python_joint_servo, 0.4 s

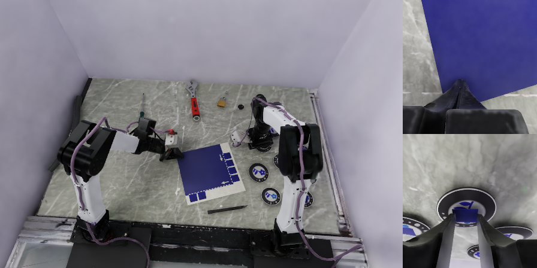R joints 9 120 86 -56 1 -99, 396 -278 26, 0 -1 -100, 95 32 0, 28. L joints -18 114 50 9 60 50, 319 61 20, 2 -92 -40, -100 -2 -1, 0. Camera -133 -42 920, 53 3 -85, 6 -100 1
right.servo_j([0.161, 2.100, 1.492, -0.969, 0.013, -1.734])
right.gripper.move(0.028)
left.servo_j([-0.309, 1.983, 0.869, 0.166, 1.044, 0.876])
left.gripper.move(0.000)

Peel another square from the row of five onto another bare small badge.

right.servo_j([0.163, 2.082, 1.489, -0.972, 0.012, -1.732])
right.gripper.move(0.043)
left.servo_j([-0.302, 2.007, 0.864, 0.107, 0.986, 0.886])
